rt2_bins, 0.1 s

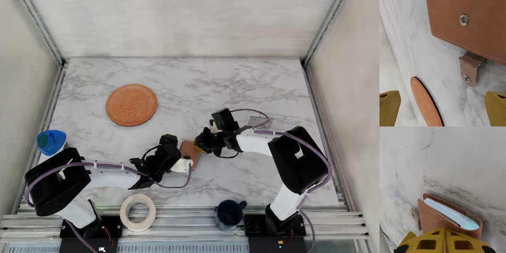R 287 -46 32, 19 65 -74, -25 -69 -68, 0. L 266 53 53, 76 -20 -61, -58 20 -79, 74. Camera -164 -6 944, 51 -2 -86, -1 -100 1

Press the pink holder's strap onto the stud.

0 128 128 128 128 128 128 255 128 128 128 128 128 128 51
